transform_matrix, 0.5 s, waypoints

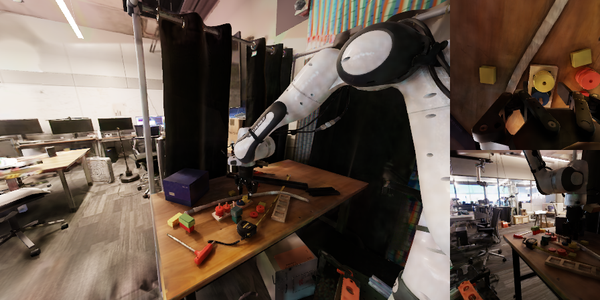R 572 -67 45, 1 0 -100, -100 7 -1, 52. Camera 135 471 457, 71 -66 -24, -69 -72 -3
matrix: -0.071 -0.997 0.011 0.572 -0.997 0.071 0.003 -0.067 -0.004 -0.011 -1.000 0.045; gripper: 0.052

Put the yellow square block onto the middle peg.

matrix: -0.046 -0.999 -0.002 0.565 -0.999 0.046 0.003 -0.070 -0.003 0.002 -1.000 0.037
